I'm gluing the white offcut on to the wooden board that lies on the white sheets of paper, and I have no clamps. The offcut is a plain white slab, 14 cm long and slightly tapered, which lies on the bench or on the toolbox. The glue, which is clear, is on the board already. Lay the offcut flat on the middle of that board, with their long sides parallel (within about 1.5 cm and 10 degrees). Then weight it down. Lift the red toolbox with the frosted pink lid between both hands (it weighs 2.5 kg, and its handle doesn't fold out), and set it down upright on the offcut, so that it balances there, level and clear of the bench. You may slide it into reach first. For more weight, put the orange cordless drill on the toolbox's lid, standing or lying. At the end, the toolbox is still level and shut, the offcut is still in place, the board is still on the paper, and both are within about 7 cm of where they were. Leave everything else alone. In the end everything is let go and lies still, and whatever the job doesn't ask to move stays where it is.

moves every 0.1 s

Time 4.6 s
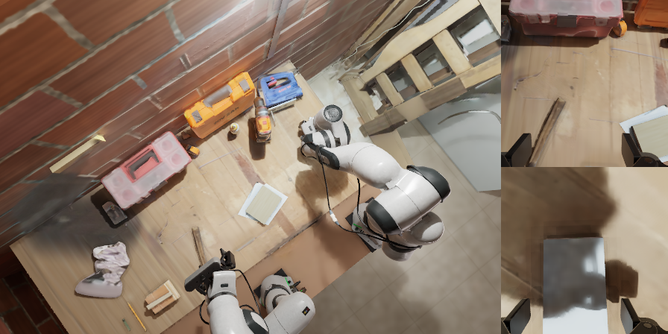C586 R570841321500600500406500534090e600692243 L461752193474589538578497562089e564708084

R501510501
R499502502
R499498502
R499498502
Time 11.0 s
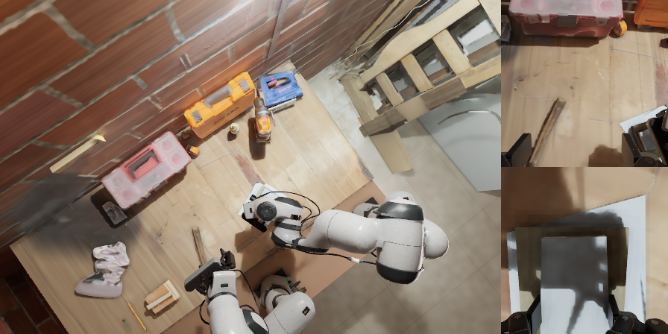C586 R510837234500600502417499556065e594690217 L461752193474589538578497562089e564708084

R499504497
R499503497
R499502497
R499502497
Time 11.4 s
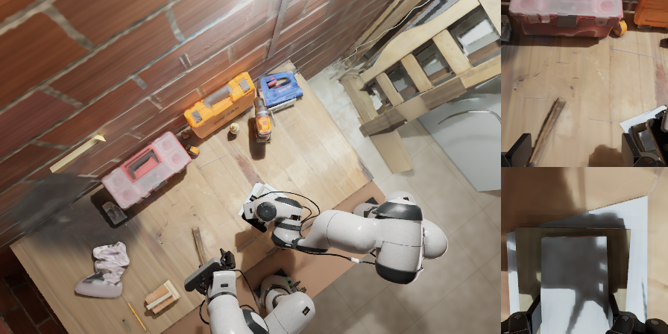C586 R510838234500600501416499555065e594691217 L461752193474589538578497562089e564708084

R499501498
hold
hold
hold
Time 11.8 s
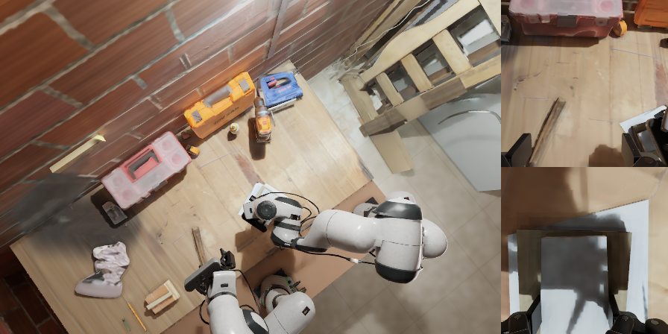C586 R510838233500600500416500554065e594691217 L461752193474589538578497562089e564708084

hold
hold
hold
R500500500500500500525
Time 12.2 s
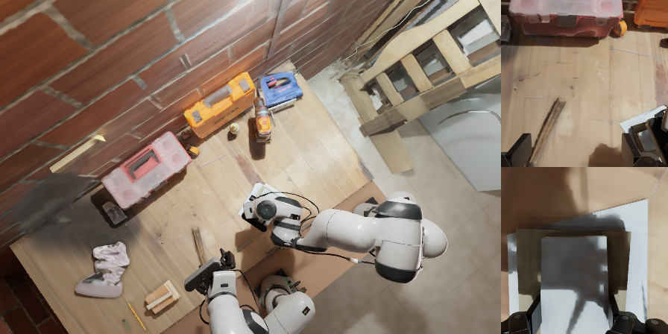C586 R510838234500600500416500554065e594691218 L461752193474589538578497562089e564708084

R500499500500500500525
R500499500500500500525 L492505502501502500500
R500498500500500500521 L484510504503504501500
R501488499500500500506 L467521508505509502500
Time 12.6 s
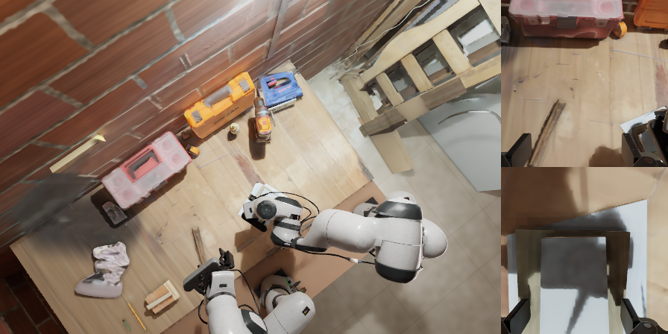C586 R509838234500600500416500554089e594691218 L459753193474588540579496561089e562707084

R501478499 L453531511507513502500
R499466501499502501500 L439542514509517502500
R498456503499503502500 L431549518510520503500
R488452512495510508500 L426553522510521503500
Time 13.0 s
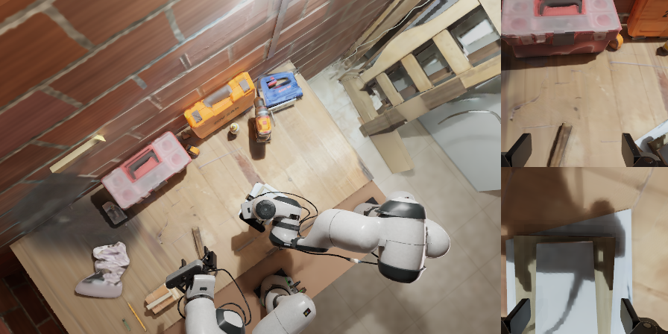C586 R506832234496600499417498555089e596690218 L442764195478582553588493547089e548699085

R478453520492517514500 L424554524510521503500
R468457527489523519500 L422550525510521503500
R460461532488524523500 L421544525510520504500
R472473522492517516500 L438529520507515504500
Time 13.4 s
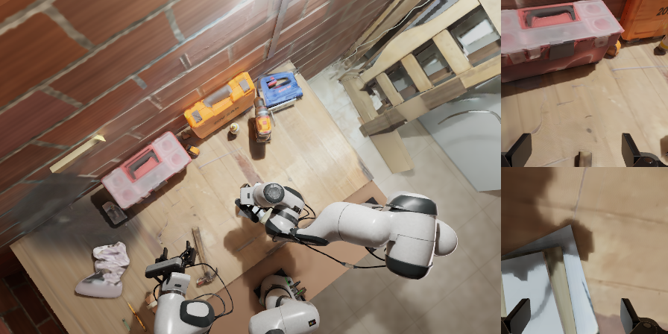C586 R495821242476597491432490572089e600687221 L422781200489575565596491527089e517693088

R467478521491517517500 L439526519507515504500
R478485510494511511500 L457513515506510503500
R466484515492514515500 L449519516508513503500
R453489523491518518500 L441527517511516503500
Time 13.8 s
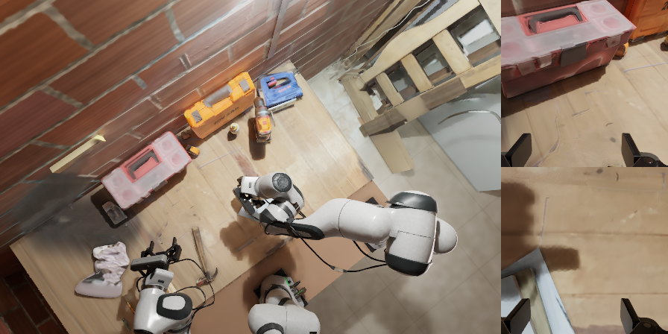C586 R486815247459590488446487583089e599688223 L406790203493572569599494516089e496697091

R439491531489522522500 L432536521514520503500
R428499538488524523500 L429539530517522501500
R424506539488524523500 L429541536519524500500
R439508531491518516500 L450530531516518499500
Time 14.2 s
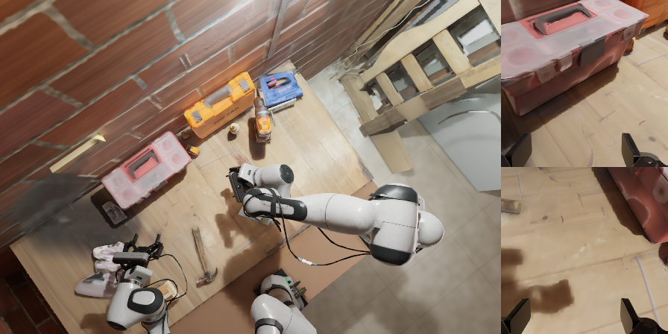C586 R469813256436577490471488595089e591694229 L387801207505566575600497496089e474711094

R437509530491517516500 L456527530515515499500
R451505521494513512500 L473515521512509499500
R443502524493515516500 L470513520510510501500
R455499519495511512500 L478507514507507501500
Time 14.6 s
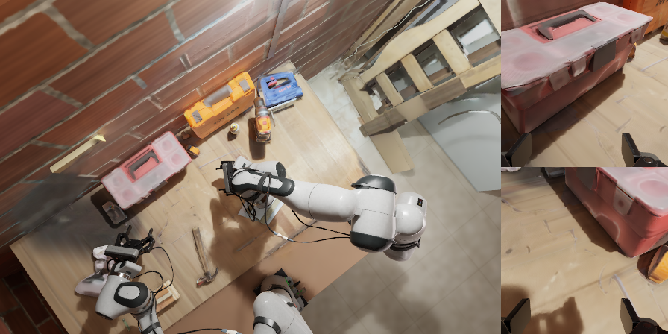C586 R455816263425566494487494599089e581703235 L378808213513559580599497486089e461727096

R451499524495513514500 L474510519505506501500
R447500529493515516500 L472514524505505501500
R446501533495511513500 L469518530504506501500
R447503534498506509500 L467521535505506501500
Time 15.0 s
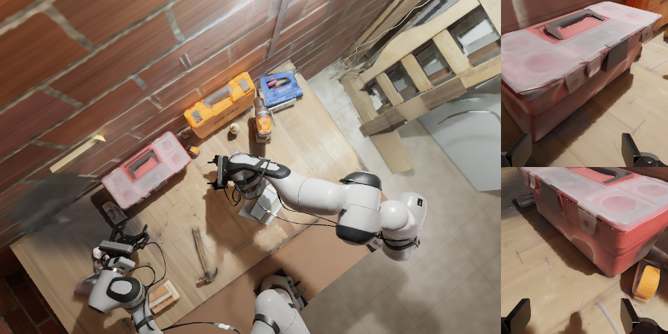C586 R443818271417556502502500600089e574711238 L371811218515557580598498483089e455734101

R449504533500502505500 L467522538505506501500
R450503531500501503500 L467522540505505501500
R457502528 L471520535505504500500
R463501527 L475517530505504500500
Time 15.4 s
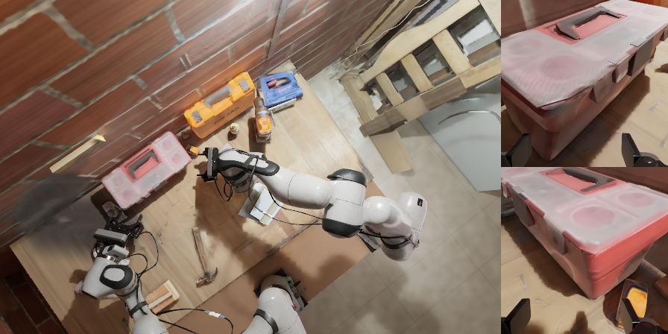C586 R432820280416554502503500600089e568721241 L364817229518556581598499479089e448744112

R474499518 L482512519504503500500
R482497510 L488507509503503501500
R489495504 L492504503502502501500
R492493500 L496501500
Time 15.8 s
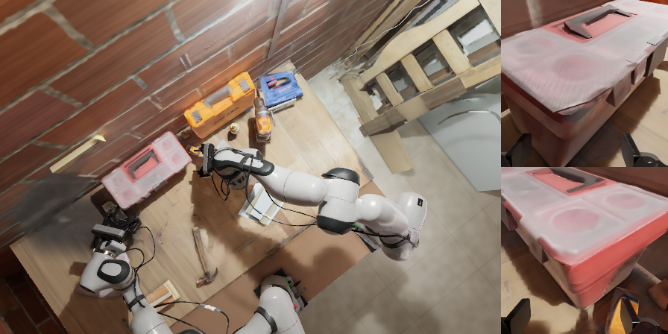C586 R428821284415553503503500600089e566727242 L360819232519554582598499479089e446749117

R494492499 L497500500
R494492498
R495494498 L499500502
R497496497 L499500504
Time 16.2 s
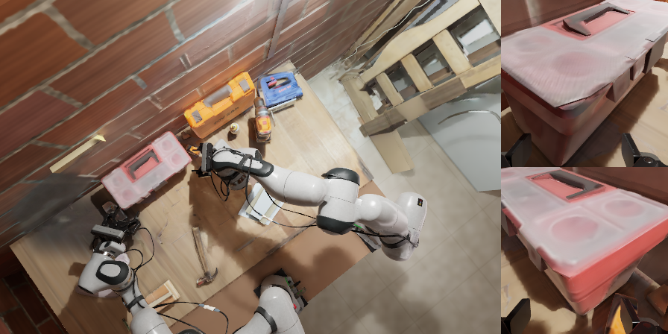C586 R427819284415553503503500600089e566727242 L360819231520555581597500477089e446750117

R499499497 L499499504
R500501498 L500499504
L500499502
hold
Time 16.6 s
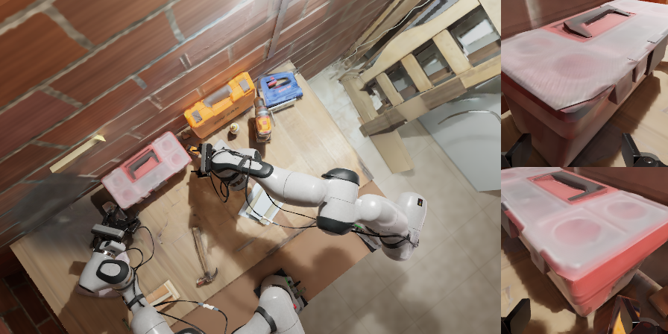C586 R426819283415553503503500600089e565727242 L360820232520553582597500477089e445751117

hold
hold
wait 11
R493499497 L505499504
R485499493 L511500512
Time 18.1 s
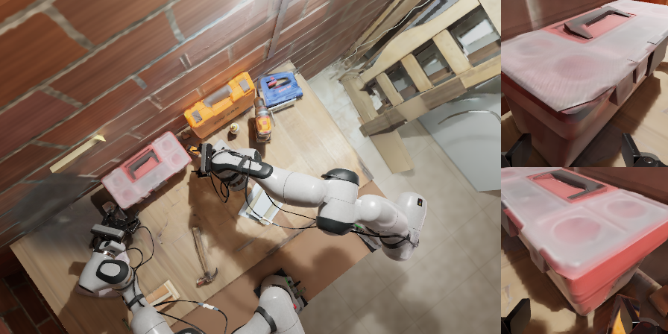C586 R426819283416553503503500600089e565727241 L360819232520553582597500477089e445751117

R481499490 L517499516
R479499489 L521499519
R479500490 L520498519
R479499492 L520498517
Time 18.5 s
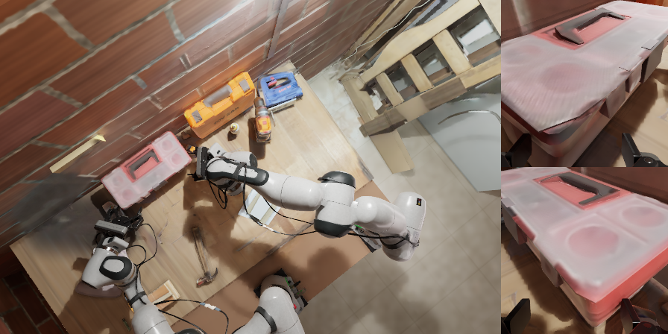C586 R422819280416554503503500600090e563730239 L363819236520553582597501476090e446750117

R480498493 L523498516
R476497487 L528497520
R472497483499498503500 L533496523
R468496478499497503500 L537495526501502497500
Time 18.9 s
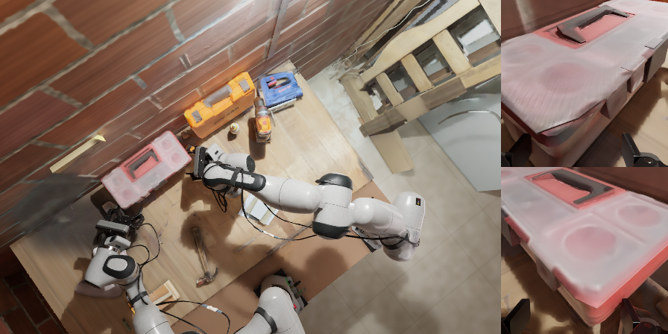C586 R421819281418556507507499600090e562732237 L363819237516555582598502479090e446749116

R468496475499496504500 L540495527501503497500
R466495470499494505500 L544494529502504496500
R463494467499493505500 L548494532502505496500
R461493465498492506500 L551493534502505496500
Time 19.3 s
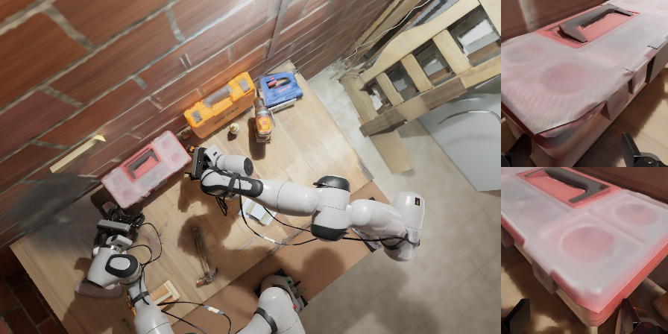C586 R420820282419558511511497599090e561734236 L363819237513556582598503482090e446748115

R462493464498491506500 L551493534502506496500
R458493461497490507500e491523494 L551493534502507495500
R455492457497489507500 L550493533503507495500
R453492454497488508500e492522494 L550493533503508495500
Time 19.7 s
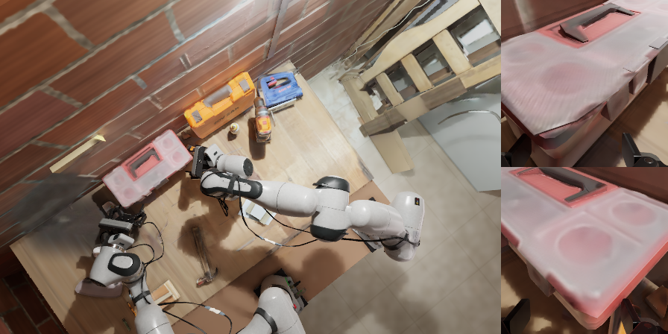C586 R421820284420559513514496599090e561734235 L364819238512556582598503483090e447747114

R452491452496488508500e492522494 L548493531503507495500
R452491452496487509500e492521495 L548493531503508495500
R453491452496486509500e493519497 L549493531503508495500
R500500500500500500500 L500500500500500500500
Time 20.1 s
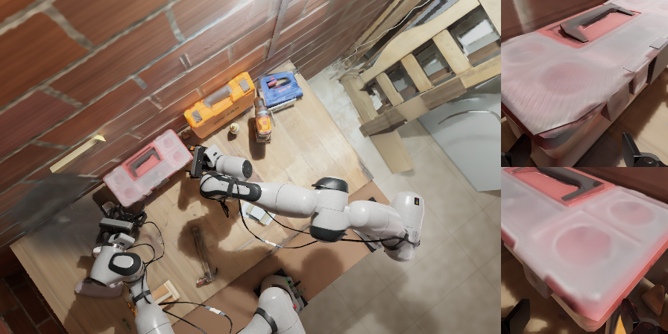C586 R421821284421559516516495599090e560735235 L365820238512556582598504483090e447747114

R500500500 L500500500
R501500500
hold
hold
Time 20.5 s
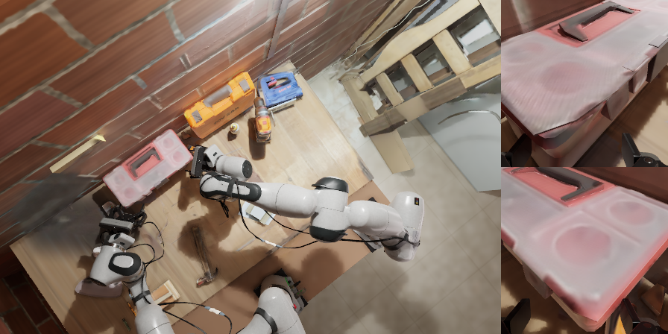C586 R421821284421559516516495599090e560735235 L365820238512557582598504482089e447747114

R501499497499497501500 L502499501501501498500
R500497493498495503500 L507499504502503497500
R498496489498492504500 L511498507502504496500
R496493485497490505500 L515498510503506495500
R492490481496489506500 L519498513504507495500
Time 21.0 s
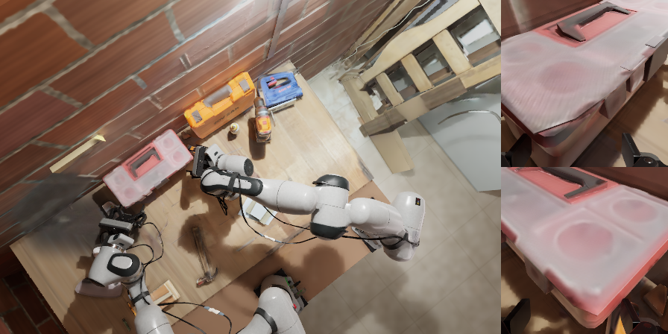C586 R422821284420558513513495599090e561735237 L365819238514556581598503481090e447747114

R490488476495487507500 L523499517504508494500
R488486472495486508500 L526499520505509494500
R486485468495485508500 L530499522505510494500
R485484464495484509500 L532499524505511494500
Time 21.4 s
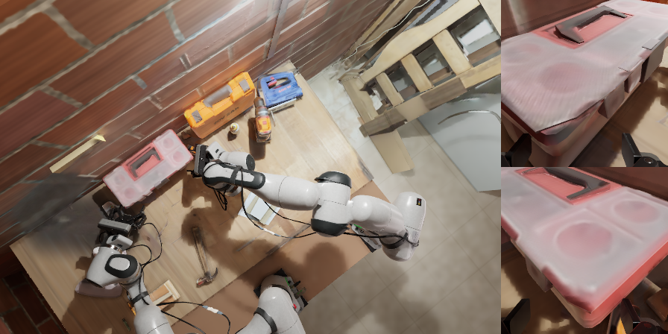C586 R422821284418557508508497600090e562734240 L366819237518555582598500479090e446749114

R483483461495483509500 L535499525505512494500
R483482460495483510500 L537499527505512494500
R483481458494484510500 L538499528505513494500
R482481458495486509500 L538499528505512495500
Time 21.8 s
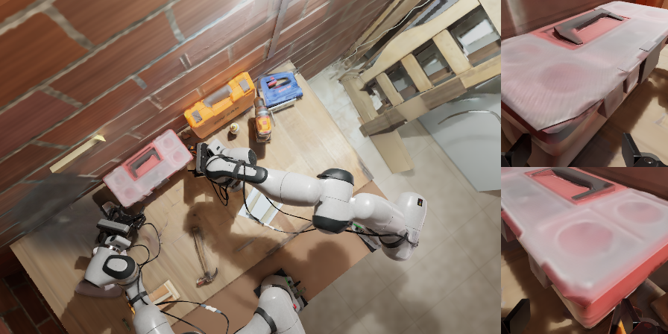C586 R422821284417555502502499600090e563732242 L366819237521554582597498477090e446750115

R482481458495487509500 L539499528504512496500
R481481458496488508500 L539500529504511496500
R480482458496489508500 L540500530504511496500
R480482458496489508500 L540500530504511496500
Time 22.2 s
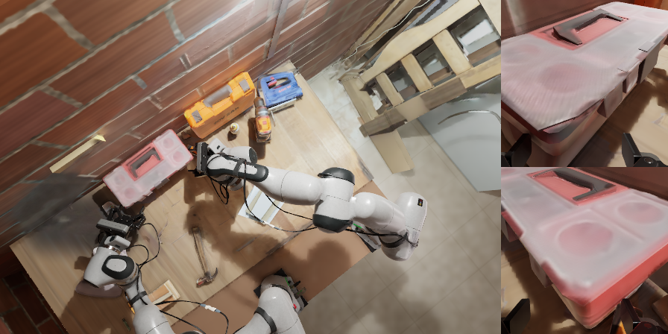C586 R422821284416555501501499600090e564732243 L366819237521553582597498476090e446751115

R480482458497489508500 L540500530504511496500
R480482458497489508500 L540500530504511496500
R480482458497489508500 L540500530504511496500
R480482458496489508500 L540500530504511496500
R480482458496489508500 L540500530504511496500
R480481458496489508500 L540500530504511496500
R480482458496489508500 L540500530504511496500
R479477457497489508500 L539496530505510497500
R477473456497489509500 L538492530506510497500
R475468453497488509500 L537488529506510497500
R473464450497488510500 L536485529507510497500
R474462445497488511500 L538483525507510497500
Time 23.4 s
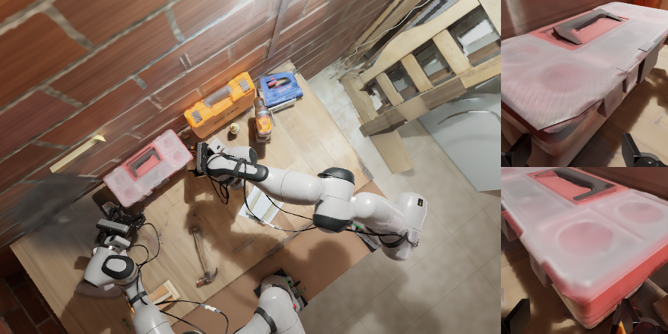C586 R422821284416555501501499600090e564732243 L366819237521553582597498476090e446751115

R473462444497488511500 L539483525507510497500
R473462444498488510500 L539484526507510497500
R473462445498488510500 L540484527507510497500
R474460441498488511500 L542482524508511497500
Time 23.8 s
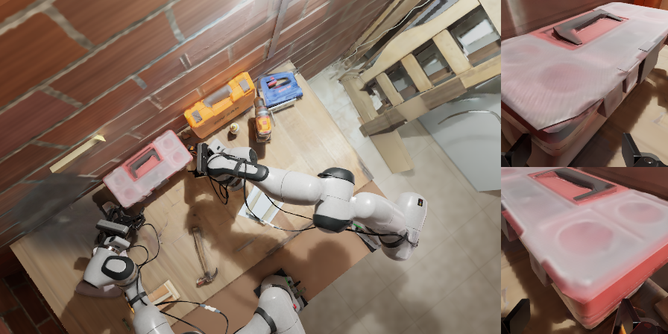C586 R422821283416554501501499600090e564732243 L366818236521553582597498476090e446751115

R474460441498488511500 L543482525508511497500
R473460442498488510500 L544482525508511497500
R473460443498488510500 L544482527507511497500
R473460445498488510500 L545482529507511497500
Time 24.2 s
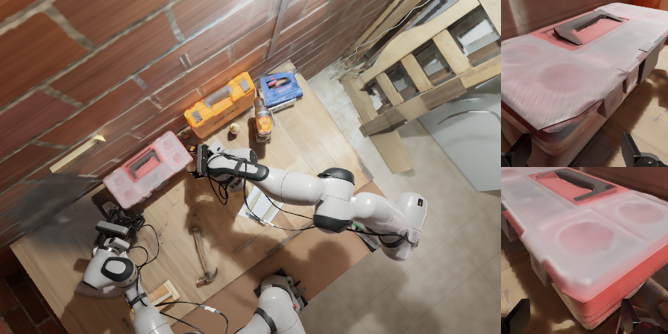C586 R422821282416554501500499600090e564732242 L365818235521553582597498476090e446751114

R473461445498489510500 L546482530507511497500
R473461445498489510500 L546482531507511497500
R472461445498489510500 L547482531507511497500
R472461445498488510500 L547482531507511497500
R472461445498488510500 L547482531507511497500
R471461445498488510500 L548482532507511497500
R471461445498488510500 L548482532507511497500
R470461444498488510500 L548482532507511497500
R470461444498488510500 L548482532507511497500
R500500500500500500500 L500500500500500500500
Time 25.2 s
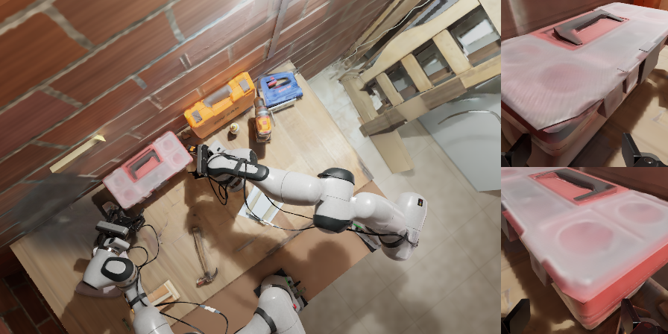C586 R422821282416554501501499600090e564732242 L365818235521553582597498476090e446751114

hold
R501499500 L499500500
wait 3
R505501501500499501500 L495503500502499500500
R508502502499498502500 L491506501503499500500
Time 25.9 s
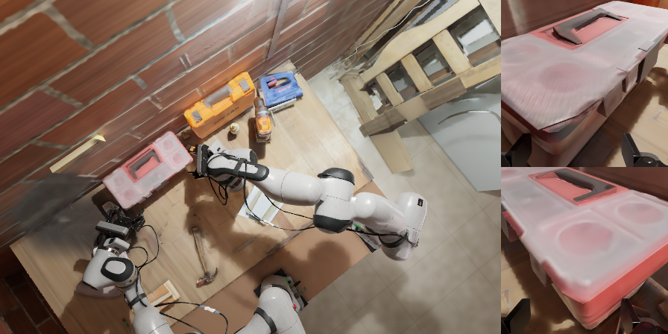C586 R422821282416554501501499600090e564732243 L365819235521554582597498476089e446751114

R509505503499498503500 L491513500504500500500
R509507503499497505500 L491518500505501500500
R507507501499496505500 L494521502506502500500
R504507499500496506500 L495521505507502500500
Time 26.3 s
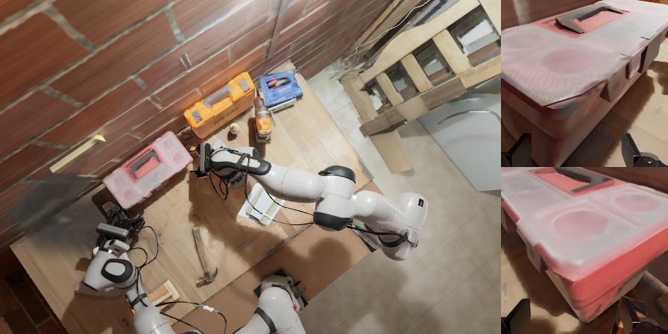C586 R424824283414552499499500600090e564732244 L364823233522552583597497475089e446755114

R500504496500497506500 L498516509507502500500
R496502493500497506500 L500510512506502500500e497513512
R492499491499498505500 L504504515505502501500e498504510
R489497491499498504500 L506499516503502501500
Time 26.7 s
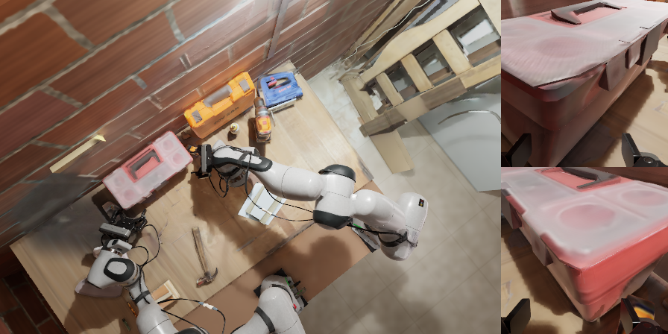C586 R424826282413549497497500600090e564733245 L365826234524548584596497474089e445759114

R486493488500498504500 L510496519503502501500
R482491485500498505500 L515496520503502501500
R480488482500497505500 L518493521503503500500
R480488481500496505500 L521492521503504500500
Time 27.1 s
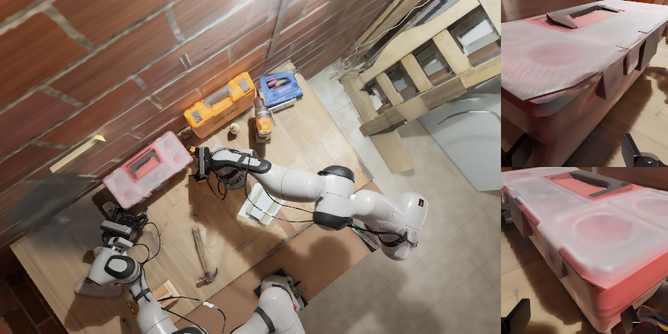C586 R421824278413548496496501600090e564733244 L367826236525547584596497473090e445759116

R480488481500496505500 L525490524503504500500
R477486477499495506500 L528489526504505499500
R475484474499495506500 L530488528504506499500
R473483471499495507500 L532487530504506499500e499485509
R472481469499494507500 L534486531504507499500e499485509
R471479467499494507500 L536485533504507499500
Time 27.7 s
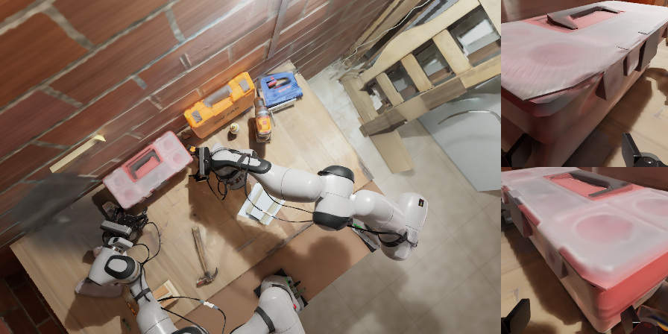C586 R421824278413548496496501600090e564733244 L367826236525547585596497473090e445759116

R470478465499493508500 L537484534504508499500
R470478465499493508500 L537485534504508499500
R470478465498493508500 L537485533505508499500
R471478465498493508500 L536485533505508499500
R471478466498493508500 L536485533505508499500
R471478466498493508500 L536485533505508499500
R471478466498493508500 L536485533505508499500
R471478466498493508500 L536485533505508499500
R471478466498493508500 L536485533505508499500
R471478466498493508500 L536485533505508499500
R471478466498493508500 L536485533505508499500
R471478466498493508500 L536485533505508499500
R471478466498493508500 L536485533505508499500
R472473456499493509500 L538478525505509498500
R474468446499493510500 L540472517506510498500
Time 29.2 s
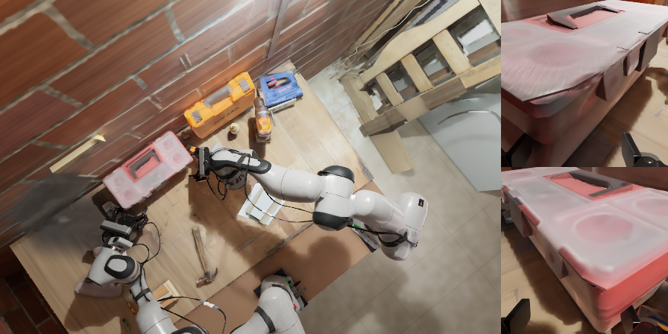C586 R421824278412548496496501600090e564733244 L367826236525547584596497473090e445759116

R481466434499492510500 L545470504506512498500
R482467436499491510500 L545472504506512499500
R490465428500489509500 L553473495506514498500e507479477
R491465438500490509500 L558475500506515498500e507479479
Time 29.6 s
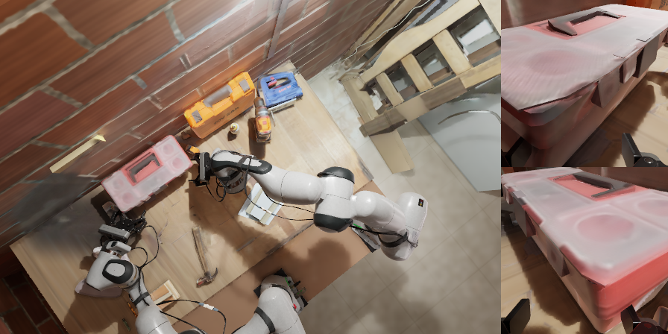C586 R422824272412547496496501600090e564731243 L367824232526547584596497472090e446757113

R499465432500489509500 L562476496506517498500
R496465438499490509500 L558476505506516498500
R502464432499489509500 L560476501506518498500
R498464438499489509500 L555476508506516498500
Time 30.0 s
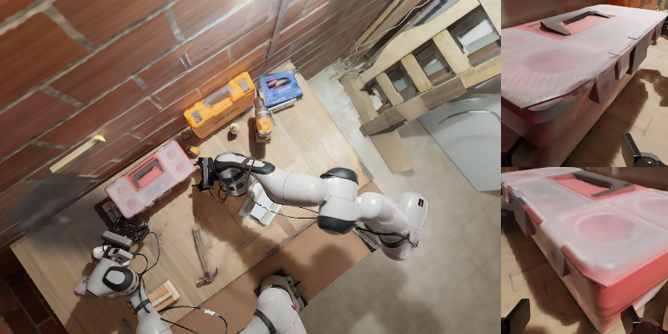C586 R426824266412548495495501600090e566727242 L371824225531546583594497466090e447756108

R495465441500490510500e509472481 L552476512506515498500
R499465435500489510500e511469476 L555476507506516498500
R505465429500489510500 L560476500507519498500
R502465433500489510500 L557476503507518498500
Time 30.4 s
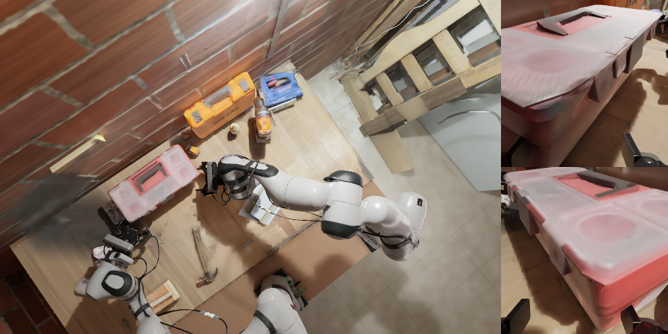C586 R430824261412548493493501600090e567722239 L374824220536546581592496461090e448755106

R499465437500490510500 L554476506506516498500
R503465436500490510500e513470473 L558476505506517498500
R509465435500490510500e516466469 L563476501506520498500
R507465438500490510500 L562476503506519499500
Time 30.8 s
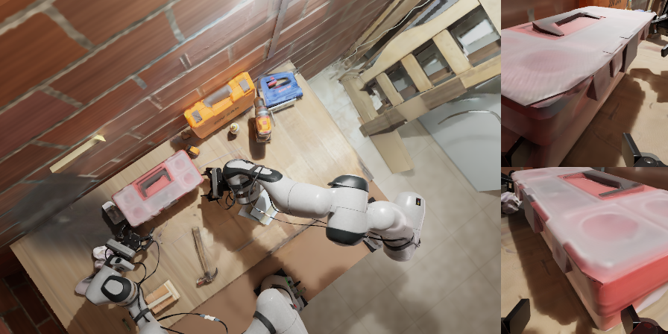C586 R436824255413548491491501600090e570716235 L378824214541545579589496455090e449755103

R514465436500490510500 L567476502506520498500
R521466437500490510500 L571476502506520498500
R515465444500490511500e521468475 L567476507506519498500
R520465448500490511500e524467474 L573476508506519498500e508486485
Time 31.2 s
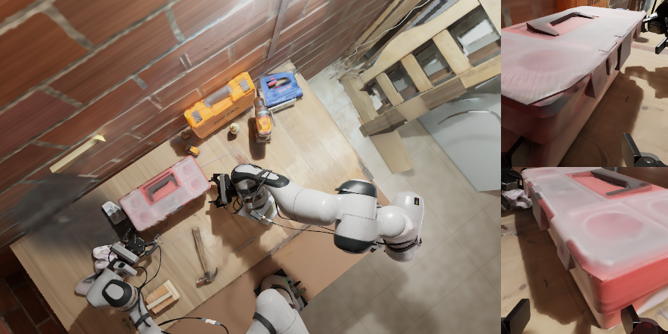C586 R445824248413548488487501599090e574710231 L385824209548545575585496448090e451754100

R524466450500490510500 L577476509507519498500e510486483
R515466454499492510500 L569476511507517498500
R506466457499493510500 L562476513507515497500
R509465460499492511500 L565476513507515497500
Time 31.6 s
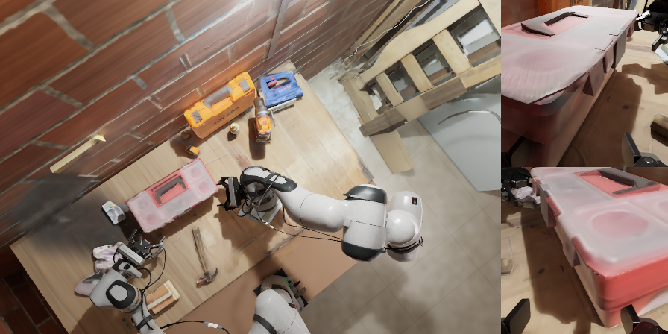C586 R454824244414549486485501599090e578704227 L392824207552545573582497443090e452752096

R515466462500492511500e523476481 L571476514506516497500
R509466464500492511500e519479480 L567476514506515497500
R504466464500493510500 L562476515506514497500
R505467462500493510500 L563476514506514497500
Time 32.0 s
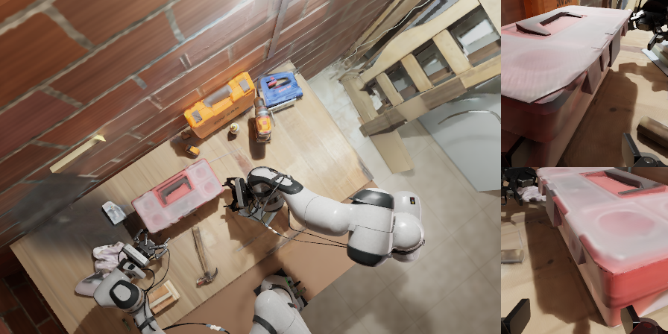C586 R460824243414548484482500598090e580701225 L398823206555545570580497440090e454751094

R506466463499493510500 L564477514507514497500
R508466464499493511500 L566477513507514497500
R506466467499493511500e520482485 L563477513507514497500
R505467469500494510500e518484484 L560479513506513497500
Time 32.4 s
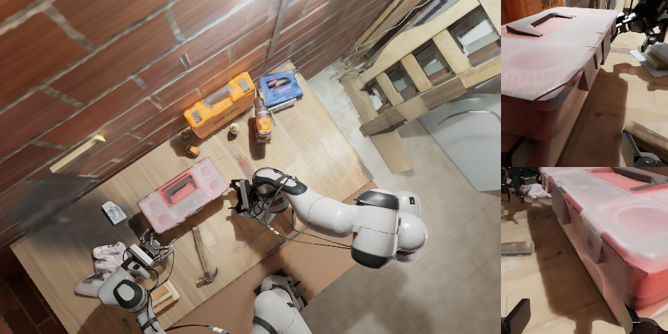C586 R465825240414548482481502598090e583699223 L406823205560544567575496434090e455750092

R501465468500493511500e517485482 L551481513505511497500
R504468471500494510500 L539483512505507498500
R507475481500497507500 L532484509504505499500
R510484493500500504500 L529484508504504499500
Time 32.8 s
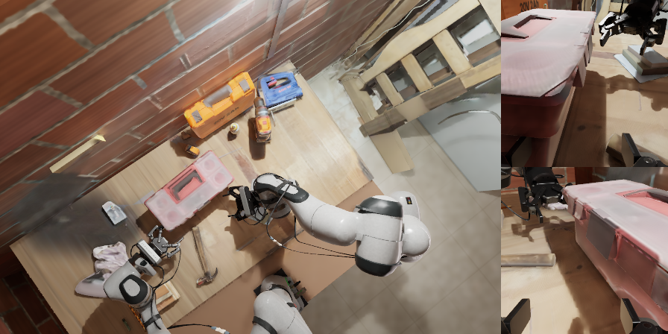C586 R465820231413544476474501597089e584698219 L415823207565542563571495430089e455749091

R512489500500501503500 L527485507504503500500
R511490501500501503500 L527486508504503500500
R508489500500501504500e509493491 L525486509504502500500
R507488500500501504500e508493491 L521486510504502500500
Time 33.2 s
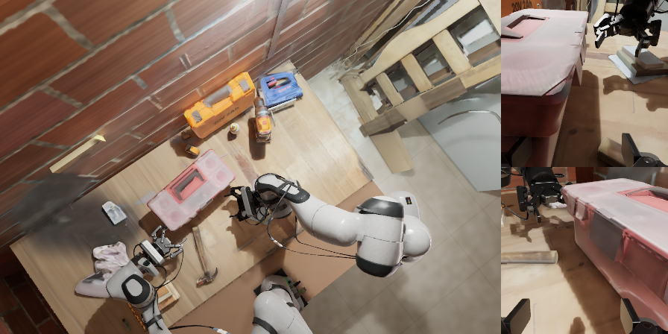C586 R466821231413544476474501596089e584697219 L418823206566542562570495428089e456749090

R504488499500501504500 L519486511504501500500
R502489498499502503500 L518486512504501500500e504495495
R500489499499502503500 L518486513504501500500e504496495
R500489501499502503500 L517486513504501500500
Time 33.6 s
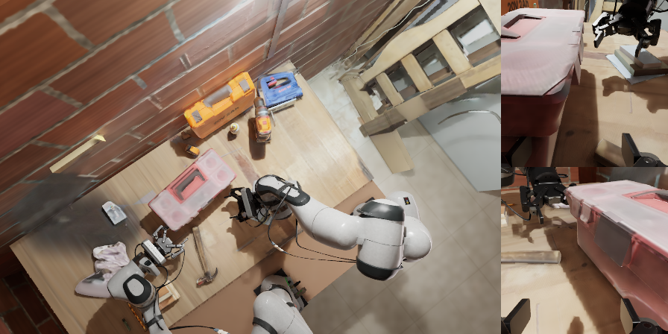C586 R466821230414544475472500596089e585697217 L419823206567543561569495428089e457748090

R500489503499503503500 L516485513504500500500
R500489503499503503500 L515485513504500499500
R500489503499503503500 L514485513504499499500
R500489503499503503500 L513485513504499499500
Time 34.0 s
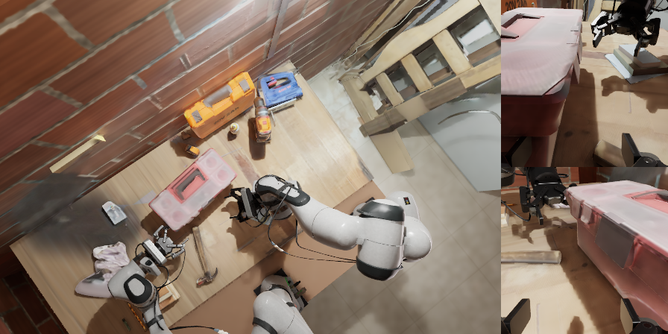C586 R466821230413544476473500596089e585697217 L420823206567543561569496427089e457748089

R500489503499503503500 L513485513504499499500
R501490503499502503500 L513485513504500499500
R502491501 L512485512504500499500
R503494500 L509485511504500499500
